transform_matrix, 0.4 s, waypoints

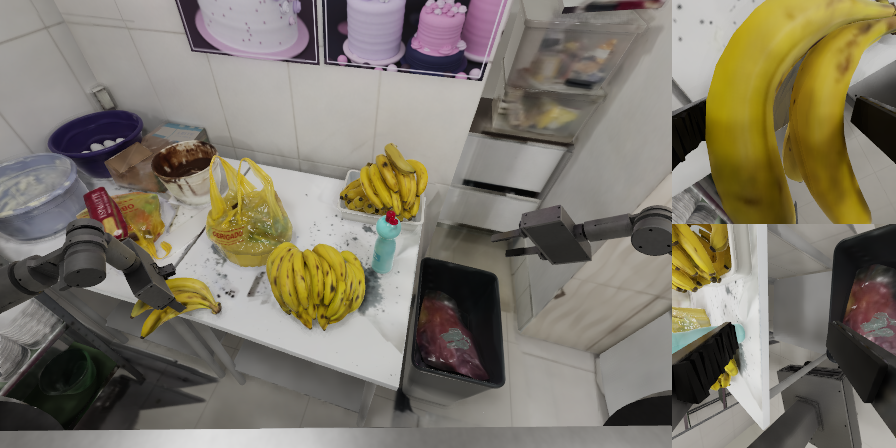R 581 -451 131, 36 59 -72, -18 -71 -68, 65. L 486 428 55, 11 -13 -98, -77 -64 0, 96. Base. Camera 61 -1 807, 66 0 -75, -1 -100 0
right matrix: 0.916 -0.182 0.356 0.581 -0.373 -0.713 0.594 -0.451 0.146 -0.677 -0.721 0.131; gripper: 0.065
left matrix: 0.631 -0.767 0.114 0.486 -0.756 -0.642 -0.131 0.428 0.174 -0.003 -0.985 0.055; gripper: 0.096
base: 0.000 0.000 0.000

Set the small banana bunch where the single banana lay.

right matrix: 0.917 -0.182 0.355 0.581 -0.372 -0.713 0.594 -0.450 0.146 -0.677 -0.722 0.131; gripper: 0.064
left matrix: 0.631 -0.767 0.114 0.486 -0.756 -0.641 -0.130 0.428 0.173 -0.004 -0.985 0.051; gripper: 0.087
